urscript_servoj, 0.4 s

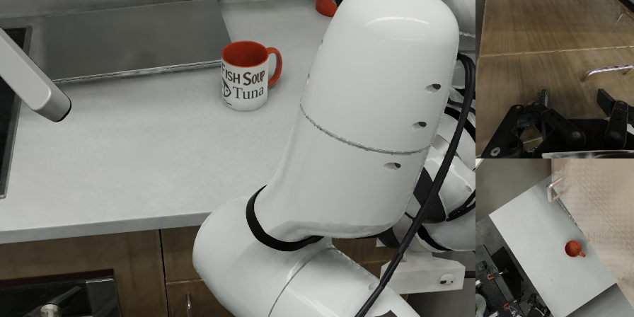R joints -51 16 12 -152 101 142 -143, 375 -161 102, 60 33 -73, -21 95 25, 75. Camera -404 100 990, 74 -7 -67, -9 -100 0
servoj([-0.8904, 0.2842, 0.2170, -2.6600, 1.7581, 2.4849, -2.4933])
rq_move(24)

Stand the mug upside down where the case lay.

servoj([-0.8681, 0.0179, 0.2212, -2.7851, 1.2755, 2.4093, -2.0731])
rq_move(132)
